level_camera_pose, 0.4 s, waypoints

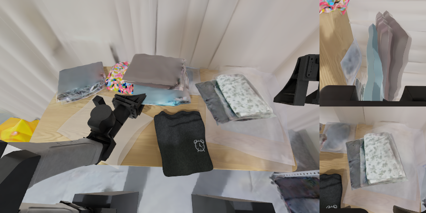R 345 268 191, 2 76 65, 100 0 -3, 73. L -58 415 308, 40 9 91, 4 -100 8, 19. Camera 571, 0 84 54, 100 0 0
R586567298502576565600500497073 L486604327540509591504400508019

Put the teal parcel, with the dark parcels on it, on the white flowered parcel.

L527606327541505591508400502000
